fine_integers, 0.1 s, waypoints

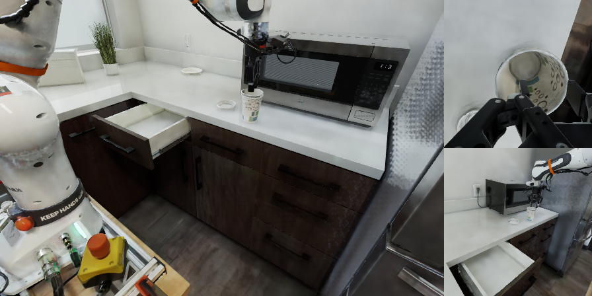R 681 -92 145, -1 -4 -100, -95 -31 2, 46. Camera -44 -509 405, 66 51 -55, 62 -78 2
68119,-9178,14493,25145,-18146,266,4631

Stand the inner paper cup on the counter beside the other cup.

69171,-8653,14718,25683,-18096,107,4760
